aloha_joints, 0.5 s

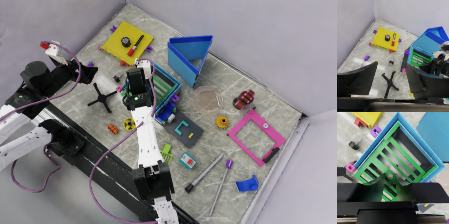R joints 49 129 112 -34 6 7, 385 109 109, 48 40 -78, 64 -77 0, 32. L joints 4 44 33 -7 -4 -16, 305 329 219, 94 13 -32, 21 -95 25, 86. Camera 201 -149 883, 20 15 -97, 58 -81 0
[0.076, 0.775, 0.580, -0.121, -0.068, -0.286, 1.00, 0.847, 2.256, 1.951, -0.594, 0.102, 0.116, 0.37]

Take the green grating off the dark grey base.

[0.076, 0.775, 0.580, -0.121, -0.068, -0.286, 1.00, 0.875, 2.240, 1.940, -0.652, 0.092, 0.138, 0.20]
